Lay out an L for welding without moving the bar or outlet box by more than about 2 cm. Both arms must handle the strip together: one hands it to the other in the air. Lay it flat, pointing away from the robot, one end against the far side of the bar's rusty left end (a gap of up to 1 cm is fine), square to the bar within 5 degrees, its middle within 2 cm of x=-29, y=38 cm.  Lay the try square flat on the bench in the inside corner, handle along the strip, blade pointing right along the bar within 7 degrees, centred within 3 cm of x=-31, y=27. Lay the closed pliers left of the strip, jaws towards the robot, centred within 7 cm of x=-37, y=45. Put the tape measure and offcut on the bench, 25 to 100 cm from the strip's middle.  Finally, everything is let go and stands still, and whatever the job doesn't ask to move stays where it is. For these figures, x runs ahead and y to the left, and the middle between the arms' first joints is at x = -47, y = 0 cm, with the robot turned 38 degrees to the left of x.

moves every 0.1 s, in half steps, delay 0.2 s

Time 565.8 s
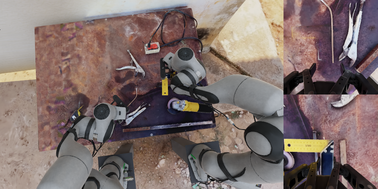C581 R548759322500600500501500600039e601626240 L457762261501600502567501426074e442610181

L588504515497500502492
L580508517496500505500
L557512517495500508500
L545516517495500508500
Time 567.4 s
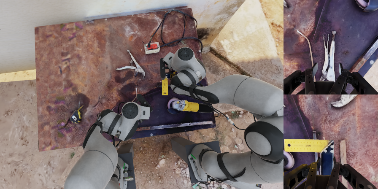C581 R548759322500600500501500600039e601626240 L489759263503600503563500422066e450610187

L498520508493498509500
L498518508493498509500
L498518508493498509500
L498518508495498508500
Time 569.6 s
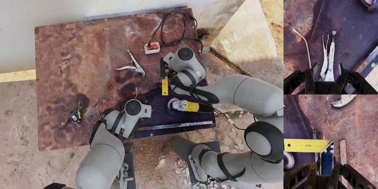C581 R548759322500600500501500600039e601626240 L489764262502600499565498424066e456611192

L496544512501504506500
L496544512503504505500
L498540513503504505500
L498538513502504503500
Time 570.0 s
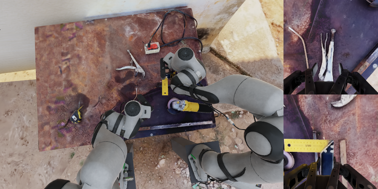C581 R548759322500600500501500600039e601626240 L489767262502600499565498424066e459612194

L499536510500504504500
L498534513500504504500
L498534513503504505500
L499530514503504505500
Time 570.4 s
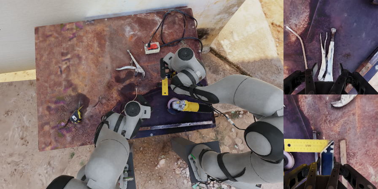C581 R548759322500600500501500600039e601626240 L489770261502600499565498424066e461613196

L499528514503504505500
L498524513502504503500
L499522514
L499522514
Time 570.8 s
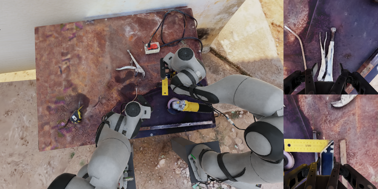C581 R548759322500600500501500600039e601626240 L489771261502600499564498424066e462613197

L497522514502504503500
L497522511
L496518509
L497512507
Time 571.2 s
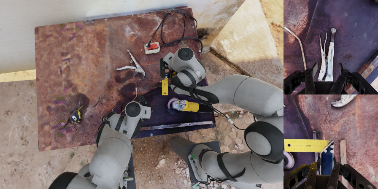C581 R548759322500600500501500600039e601626240 L489772262502600500564499423066e463614198

L498504504
hold
L498494501
L499492498
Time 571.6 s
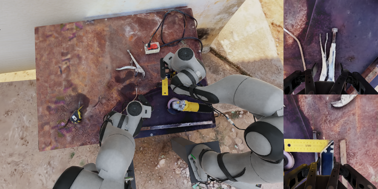C581 R548759322500600500501500600039e601626240 L489774263500600500563500422066e466615200

L499494498
L501494497
L501494497
L502494496
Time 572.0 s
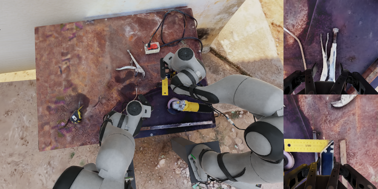C581 R548759322500600500501500600039e601626240 L489774264500600500563500422066e466615200

L502494496
L502494496
L502494496500500500460
L501494497500500500460
L500494496500500500460
L500496496500500500460
L499498494498500501462
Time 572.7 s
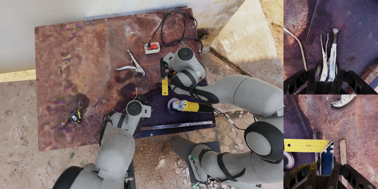C581 R548759322500600500501500600039e601625240 L489774264500600500563500422043e466615200

L500496496498500501462
L500496496498500501462
L500496496
hold
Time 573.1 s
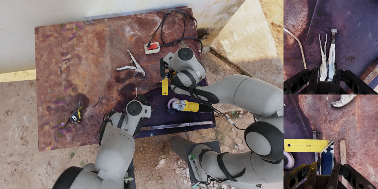C581 R548759322500600500501500600039e601625240 L489774263500600500563500422037e466615200

hold
hold
L489460504502492499490
L478422506502486499490
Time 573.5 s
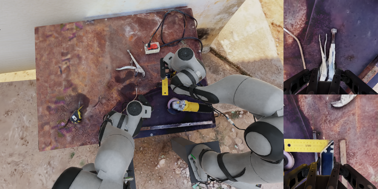C581 R548759322500600500501500600039e601625240 L489774263500600499563500422037e465614199

L455420506501472497490
L439430506501462495490
L425458503501454495490
L416482504502452496490
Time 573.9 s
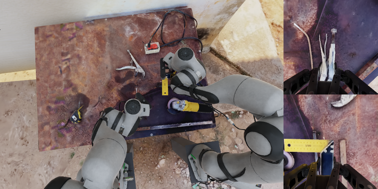C581 R548759322500600500501500600039e601625240 L484767264498600499569501428037e458612195

L414496507502450499490
L414500512502450499490
L414500516503450501490
L415498521503450501490
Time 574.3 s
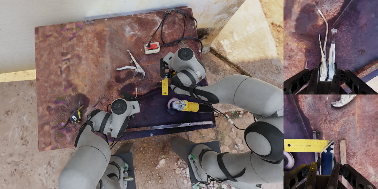C581 R548759322500600500501500600039e601625240 L470763264500600499587499451037e449611189

L415496521503450501490
L415494521504450500490
L413494522504450500490
L413492522504450500490
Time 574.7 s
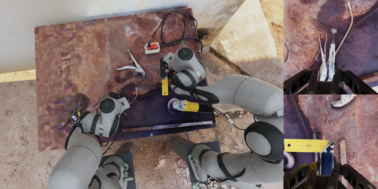C581 R548759322500600500501500600039e601625240 L458764264500600498596500472037e446611188

L412496525504450500490
L418500526504454500490
L438500528503466501490
L459516529504478502490
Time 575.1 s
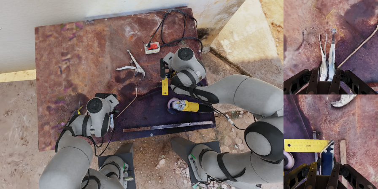C581 R548759322500600500501500600039e601625240 L444764264500600498600500500037e444611187

L478528529504486502490
L485538530504490502490
L483544526502496503490
L484546524501500506490
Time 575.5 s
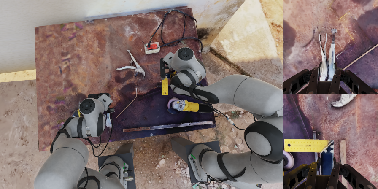C581 R548759322500600500501500600039e601625240 L440764265502600499599498510037e444611188

L482540525500500507490
L484536524500502507490
L486534527501502506490
L485532530502502508490
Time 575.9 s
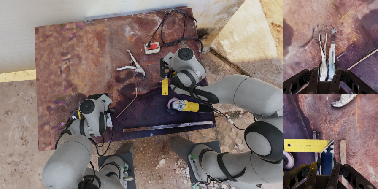C581 R548759322500600500501500600039e601625240 L440768264503600499599497512037e447612193

L484530531502502508490
L482530529502502508490
L482526529501502506490
L482522529502502508490
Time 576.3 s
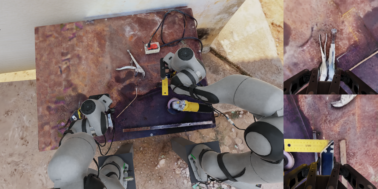C581 R548759322500600500501500600039e601625240 L440771264503600499599497512037e449612196

L482518529502502508490
L482516529502502508490
L482516529501502506490
L482516529501502506490
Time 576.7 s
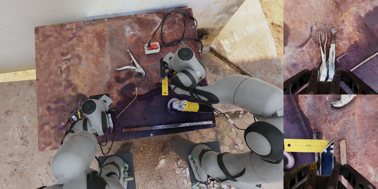C581 R548759322500600500501500600039e601625240 L440772264503600499599497512037e450613198

L483516522501502506490
L485518509499502505490
L487516498
L491512493
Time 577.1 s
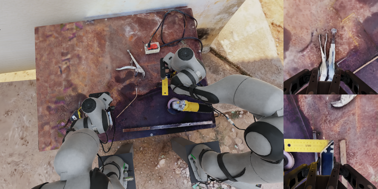C581 R548759322500600500501500600039e601625240 L439772268502600501599498511037e451613200

L497504495
hold
L503494498
L503494498
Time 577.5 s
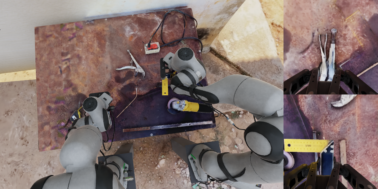C581 R548759322500600500501500600039e601625240 L438774268499600500599501511037e454615203

L503494498
L503494498
L503494498
L503494498
L503494498
L503494498
L503494498502500499521
L502496496502500499521
L502496496502500499521
L501498495500500500516
